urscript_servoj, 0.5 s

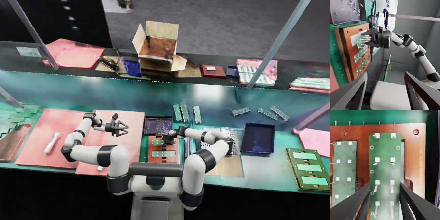R joints -54 38 -84 -95 23 22 -37, 352 -20 51, -13 47 -87, 99 9 -10, 43. L joints -37 64 -45 -79 75 69 -79, 365 229 202, 0 -99 -17, 8 -17 98, 62. Camera -154 -23 1235, 56 0 -83, 4 -100 3
servoj([-0.9423, 0.6655, -1.4714, -1.6580, 0.4076, 0.3853, -0.6537]) # right
rq_move(132) # right
servoj([-0.6437, 1.1203, -0.7821, -1.3737, 1.3108, 1.2097, -1.3857]) # left
rq_move(81) # left

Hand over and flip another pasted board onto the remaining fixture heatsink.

servoj([-0.9290, 0.6601, -1.4652, -1.6306, 0.3940, 0.3642, -0.6576]) # right
rq_move(162) # right
rq_move(79) # left
